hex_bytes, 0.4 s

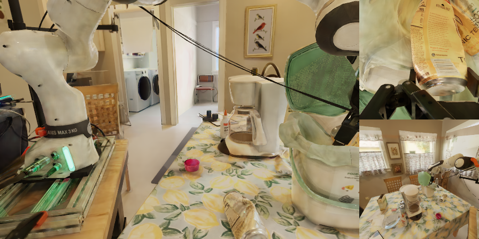R 396 190 468, 11 86 50, -75 40 -52, 67. Camera 383, -1 27 96, 100 4 0

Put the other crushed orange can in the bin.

7FB7FF7FB7FE80280D40B
